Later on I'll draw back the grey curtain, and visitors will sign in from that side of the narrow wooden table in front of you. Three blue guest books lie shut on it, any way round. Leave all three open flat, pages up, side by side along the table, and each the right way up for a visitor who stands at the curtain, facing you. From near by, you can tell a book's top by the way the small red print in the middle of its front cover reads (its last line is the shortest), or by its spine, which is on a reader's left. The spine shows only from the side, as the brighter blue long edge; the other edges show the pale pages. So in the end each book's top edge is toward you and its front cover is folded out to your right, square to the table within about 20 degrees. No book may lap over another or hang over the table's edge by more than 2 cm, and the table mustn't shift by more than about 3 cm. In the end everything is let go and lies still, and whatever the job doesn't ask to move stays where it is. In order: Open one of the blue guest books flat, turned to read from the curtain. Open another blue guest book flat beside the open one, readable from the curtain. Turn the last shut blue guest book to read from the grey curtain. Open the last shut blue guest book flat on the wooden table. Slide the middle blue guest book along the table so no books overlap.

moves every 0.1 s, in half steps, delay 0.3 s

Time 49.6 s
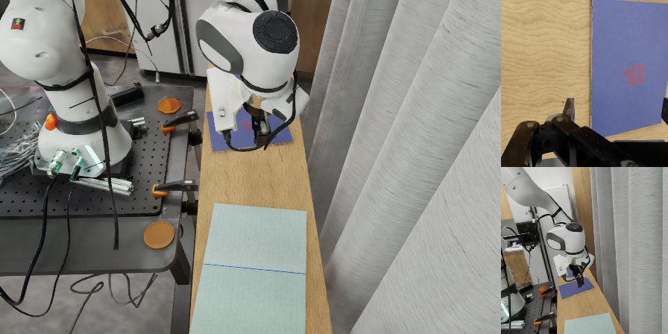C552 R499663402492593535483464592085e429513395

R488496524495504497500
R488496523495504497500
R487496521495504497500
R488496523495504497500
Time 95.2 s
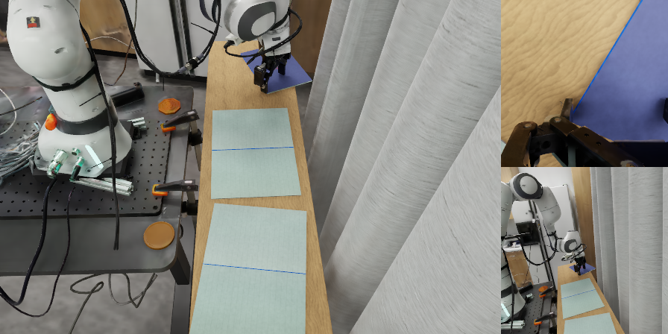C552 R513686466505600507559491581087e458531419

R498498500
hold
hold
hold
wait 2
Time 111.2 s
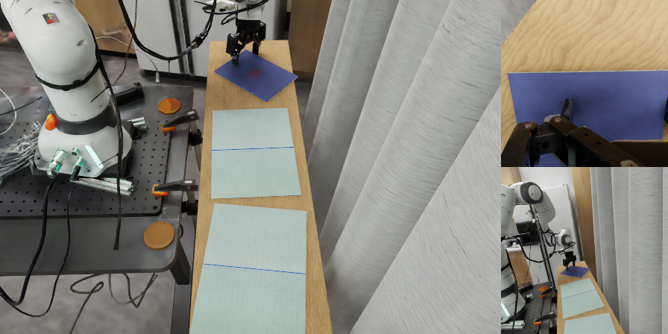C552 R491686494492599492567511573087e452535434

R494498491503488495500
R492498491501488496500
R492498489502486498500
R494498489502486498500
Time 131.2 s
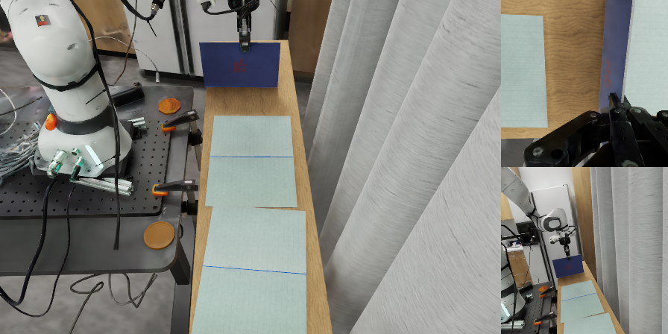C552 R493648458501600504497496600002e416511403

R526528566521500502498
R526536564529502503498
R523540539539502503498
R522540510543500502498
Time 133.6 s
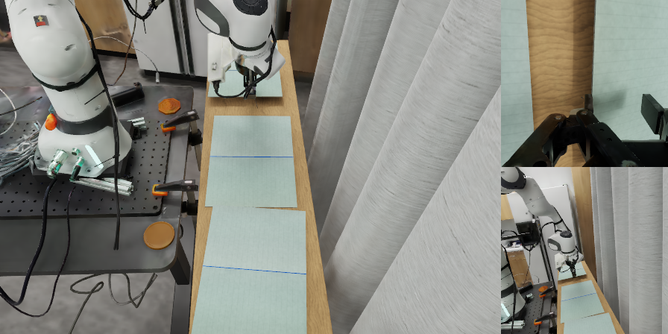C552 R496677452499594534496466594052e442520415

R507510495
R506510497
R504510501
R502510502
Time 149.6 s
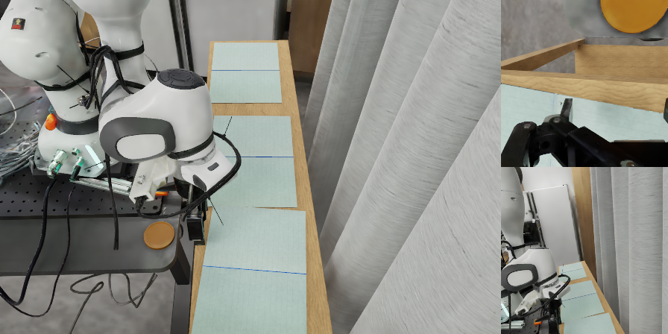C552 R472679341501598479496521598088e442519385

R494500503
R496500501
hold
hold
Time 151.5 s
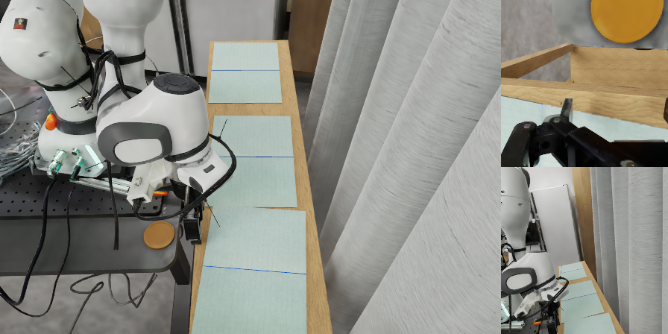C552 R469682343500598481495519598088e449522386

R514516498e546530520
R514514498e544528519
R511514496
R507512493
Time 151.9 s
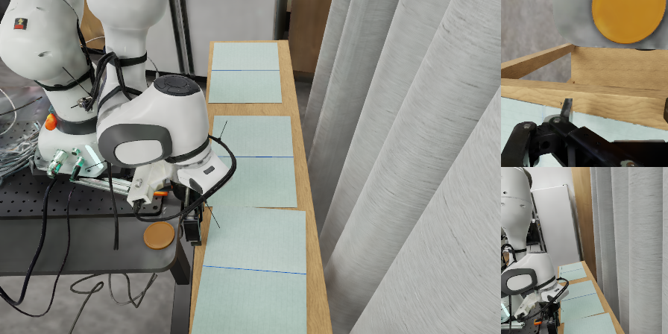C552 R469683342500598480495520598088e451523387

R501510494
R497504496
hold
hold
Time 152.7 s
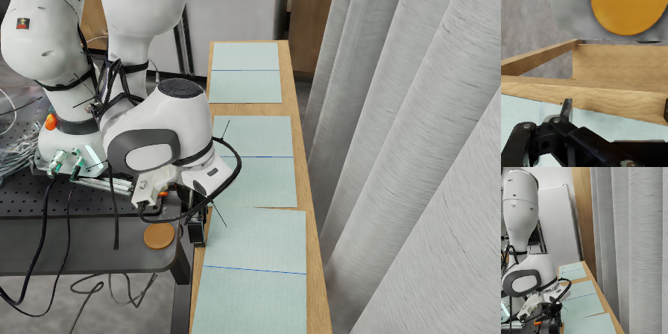C552 R471685342501598480496520598088e456526389

R497498517
R496498523
R495498529
R492498534
R490500536
R491500538
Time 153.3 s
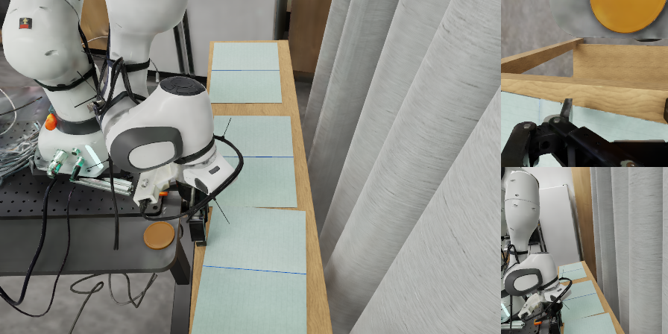C552 R472684343501598479496521598088e456526391

R492500536
R493500538
R492500534
R490500536
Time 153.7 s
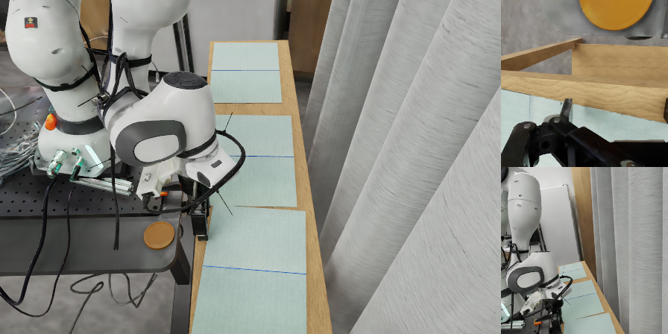C552 R472684346501598478495522597088e457527394

R490500536
R490500536
R489500530
R488500526e493494505
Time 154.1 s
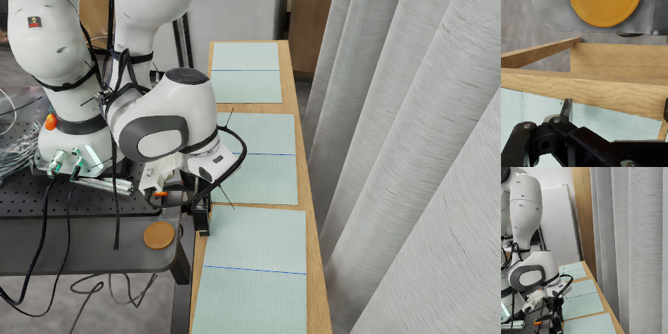C552 R473684348501598478495522597088e457526397

R488500523e492494501
R487500521
R491500516
R490500514
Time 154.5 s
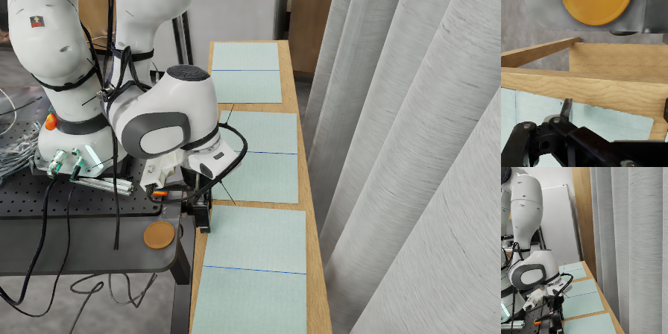C552 R473684350501598478496522597088e457526398

R490500514
R492500512
R492498512
R492498510
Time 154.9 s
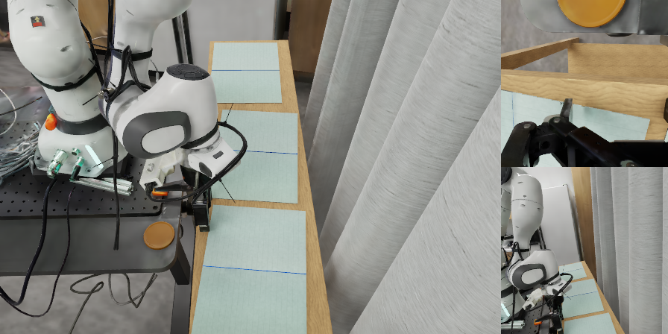C552 R473684351501598478496522598088e457526399

R492498510
R494498509
R495498507
R497498505
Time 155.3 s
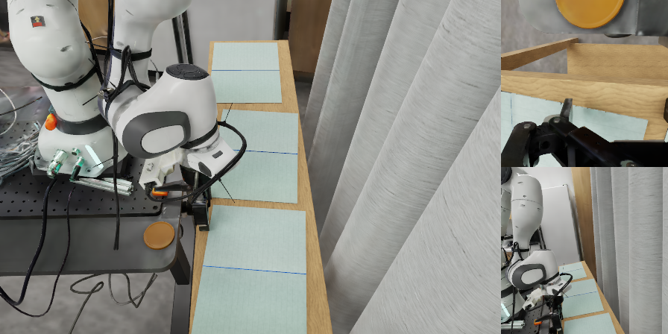C552 R473684351501598479496521598088e457526399

R499498504
hold
hold
R504498499
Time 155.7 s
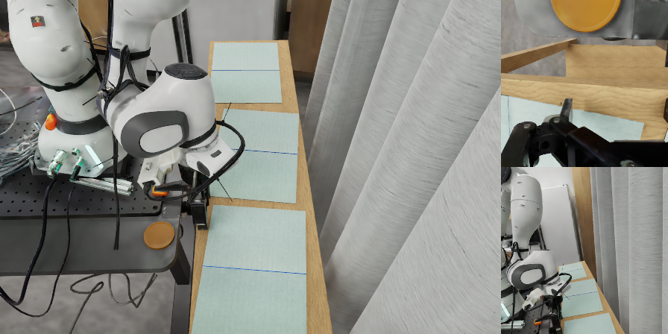C552 R472685352500598479496521598088e456526398

R506498497
R505498495
R505498495
R503498495
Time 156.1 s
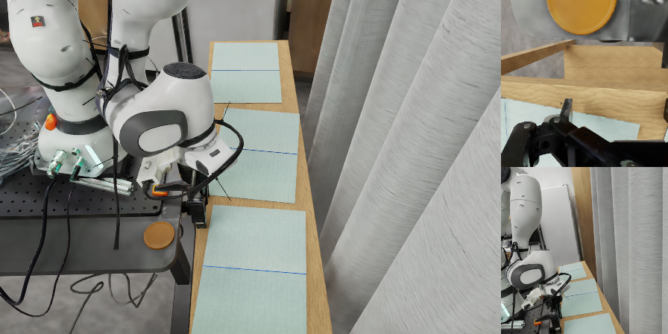C552 R471684353500598480496520598088e456526398

R503498495
R503500495
R503500495
R501500496
R501500496
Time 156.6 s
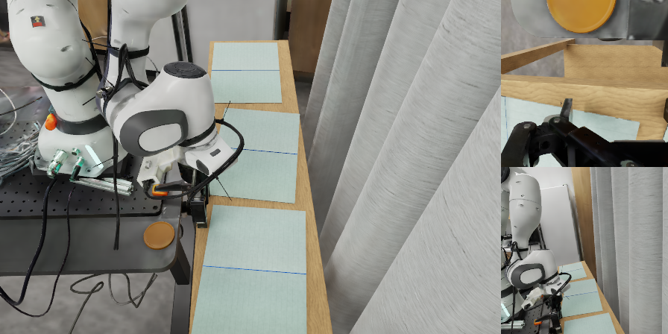C552 R472684353501598480497520598088e455525398

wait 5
R500490498
R499480496
R502456498
R504436499
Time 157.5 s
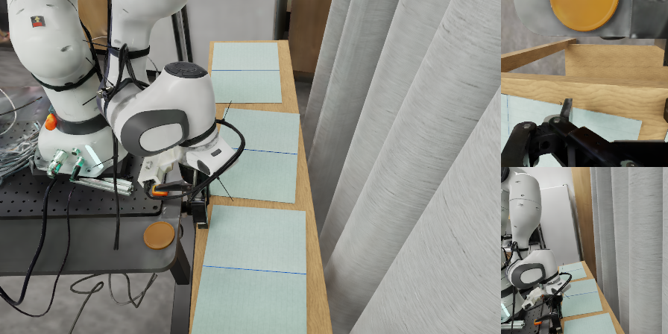C552 R472684353500598479496521598088e454525398

R512416508505502495500
R516404522511502492500
R519392539519502493500
R528384554523502490500
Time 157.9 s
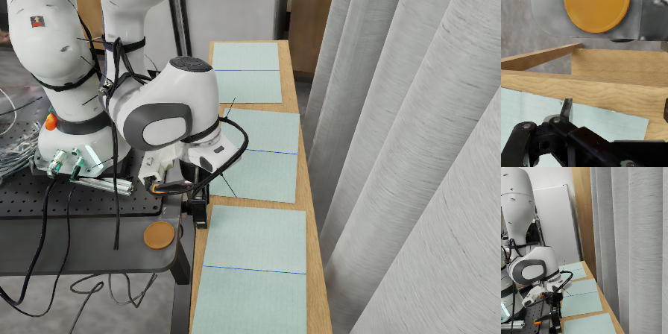C552 R472680350497597476495524597088e444519392

R544370565528502487500e212526401
R555358571530502485500e240548419
R553354568528500487500
R545356559525500490500
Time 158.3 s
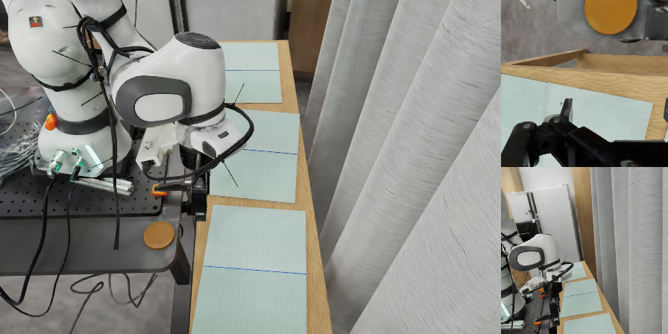C552 R473667349494597476495524597088e412513379

R544360553523500492500
R546364551522500496500
R550368552522498498500
R556370553522498500500
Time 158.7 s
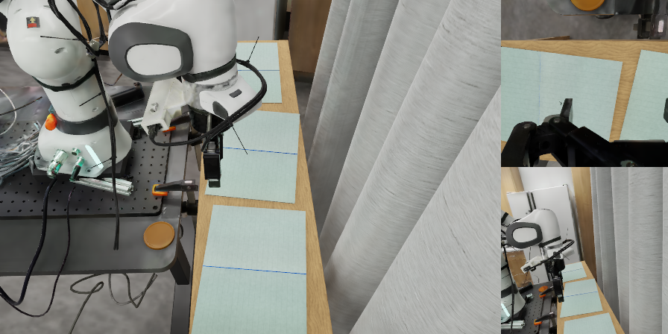C552 R481646357498599487497513599088e382519369

R542410541516498501500
R527450528510498500500
R515486518506500501500
R509502515
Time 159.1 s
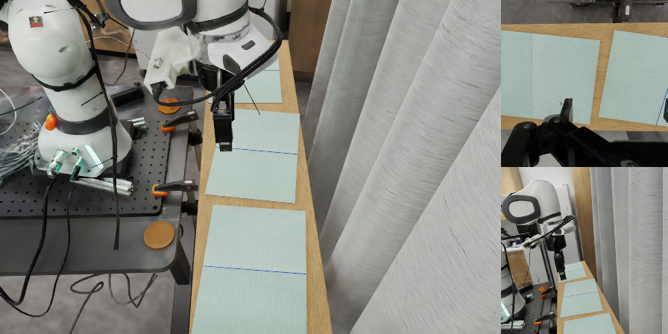C552 R487626362500600497497503600088e372525365

R507504515
R507504515
R506504511
R505504505
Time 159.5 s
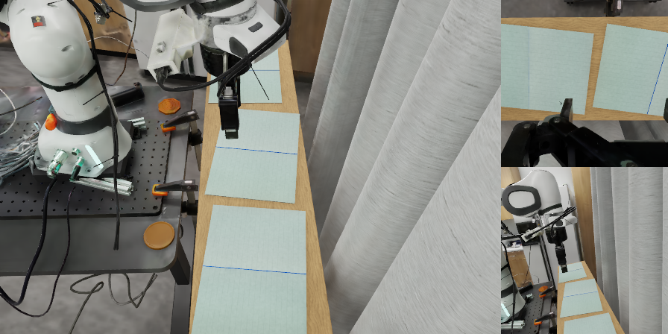C552 R489622363501600499497501600088e372526363

R506504501
R506502497
R506502497
R504502497
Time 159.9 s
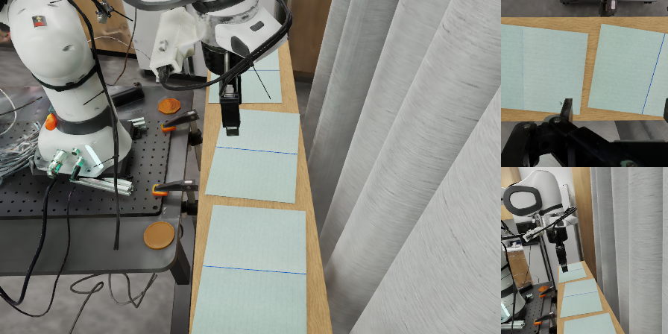C552 R489622365500600501496499600088e373525363

hold
hold
hold
hold
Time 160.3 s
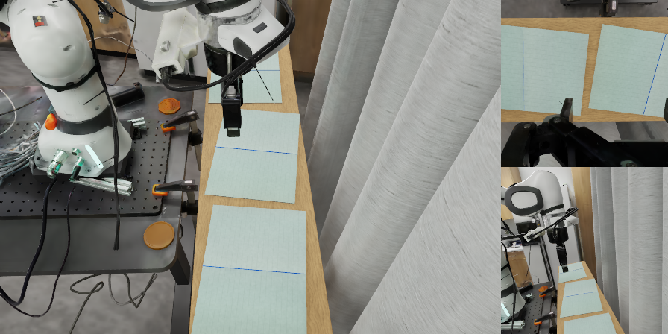C552 R490622365500600500497500600088e374525363

hold
hold
hold
hold
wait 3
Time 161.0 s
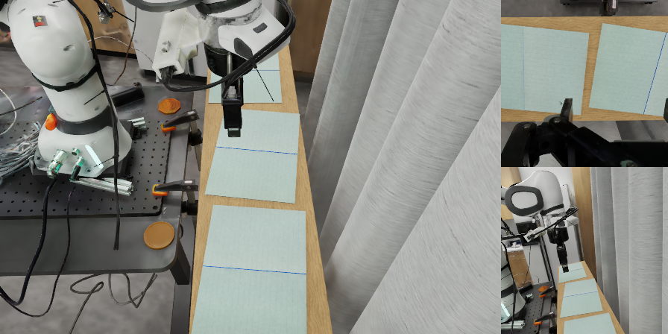C552 R490622365500600500497500600088e374525363

hold
hold
hold
hold
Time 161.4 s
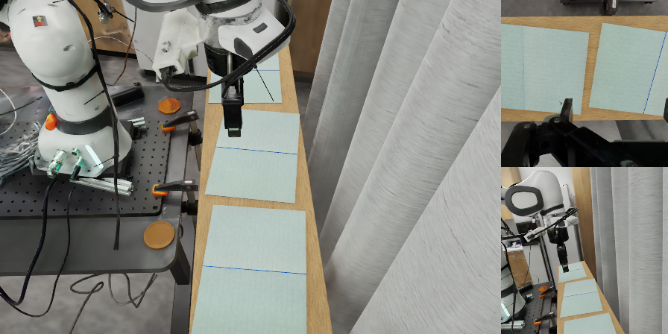C552 R490622365500600500497500600088e374525363

done
